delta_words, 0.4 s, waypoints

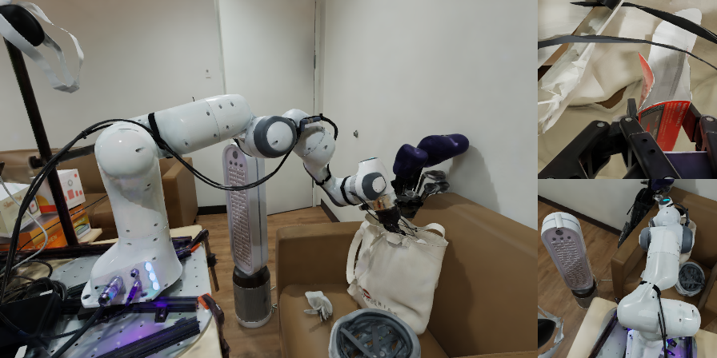R 453 538 812, 33 91 -24, -8 -22 -97, 42. Camera 563, -1 30 95, 100 4 0

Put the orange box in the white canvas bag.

R right 5 down 6 ccw 1 tipright 1 close 39
